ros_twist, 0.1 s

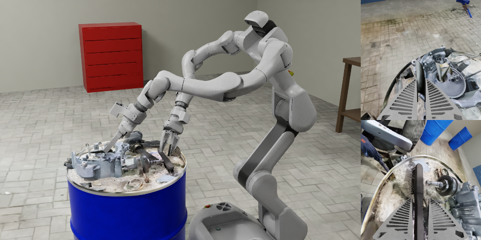R 483 2 57, 50 52 -69, 82 -2 58, 38. L 777 77 149, 59 -21 -78, -37 -93 -3, 17. Camera 1021 1686 865, -32 -88 -34, -94 34 0

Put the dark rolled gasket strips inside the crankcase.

right_twist: {linear: {x: 0.019, y: 0.017, z: -0.027}, angular: {x: 0.00, y: 0.00, z: 0.00}}
right_gripper: {position: 0.038}
left_twist: {linear: {x: -0.008, y: -0.140, z: 0.007}, angular: {x: 0.07, y: 0.00, z: -0.10}}
left_gripper: {position: 0.016}
